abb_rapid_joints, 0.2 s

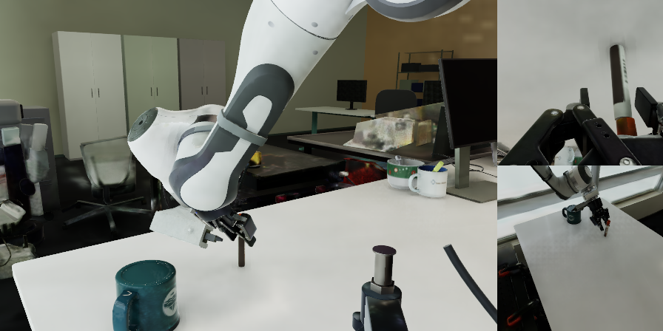R joints 30 52 -16 -86 -35 125 117, 697 76 72, 14 -63 -77, 97 25 -3, 49. Camera 12 531 408, 80 -56 -21, -57 -82 0
MoveAbsJ [30.4,51.7,-16.2,-85.6,-35.4,124.7,117.1], vmax, fine, tool0;
g_MoveTo 49.4;

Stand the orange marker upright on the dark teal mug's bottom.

MoveAbsJ [29.8,53.2,-16.7,-85.1,-36.3,127.5,117.9], vmax, fine, tool0;
g_MoveTo 49.8;
